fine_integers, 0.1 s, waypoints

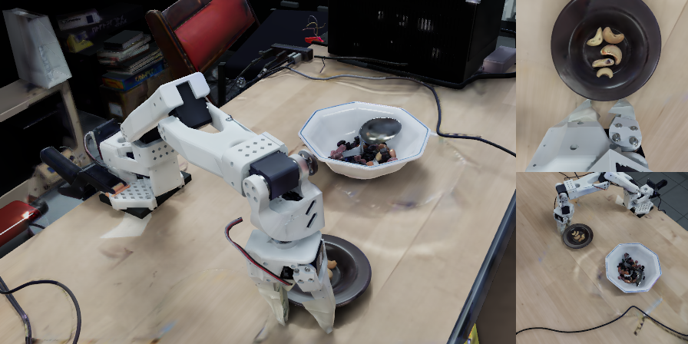R 276 -87 17, 8 -2 -100, 95 30 7, 37. Camera 464 -387 430, -49 66 -57, 83 56 -7
27644,-8723,1665,18150,24668,541,3658

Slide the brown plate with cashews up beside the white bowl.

27777,-9256,1948,18148,24629,558,3606
